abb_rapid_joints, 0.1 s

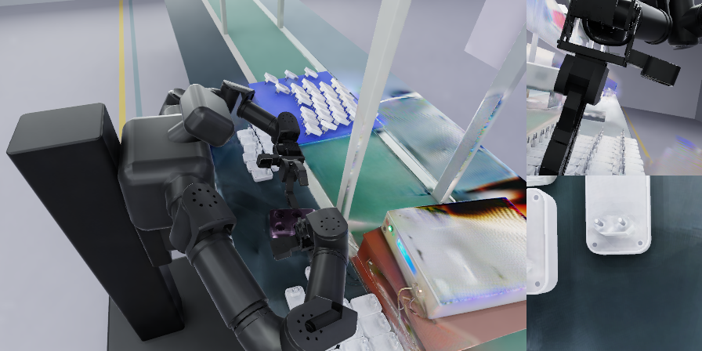R joints -71 -74 84 -129 27 -29 79, 325 -221 84, 15 -1 -99, 3 100 0, 14. L joints 117 128 97 -97 -23 -47 9, 332 -49 214, -6 -100 0, -17 1 -98, 105. Camera 22 -679 1002, 20 69 -70, 96 -28 0
T_ROB_R: MoveAbsJ [-70.7,-73.7,84.4,-128.5,26.8,-28.6,78.9], vmax, fine, tool0;
T_ROB_R: g_MoveTo 14.1;
T_ROB_L: MoveAbsJ [117.0,128.1,96.6,-97.2,-23.4,-47.0,9.2], vmax, fine, tool0;
T_ROB_L: g_MoveTo 105.3;

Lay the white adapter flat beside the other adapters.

T_ROB_R: MoveAbsJ [-69.2,-73.4,85.6,-127.5,29.4,-28.3,77.0], vmax, fine, tool0;
T_ROB_R: g_MoveTo 0.0;
T_ROB_L: g_MoveTo 104.8;
